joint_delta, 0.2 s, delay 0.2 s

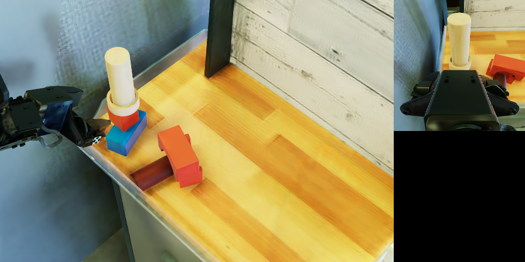R joints 71 29 31 88 -52 -34, 228 282 91, 85 5 -53, 5 -100 -2, 54. Camera 23 -139 670, 39 44 -81, 74 -67 0

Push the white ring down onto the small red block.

R508490506521497477501
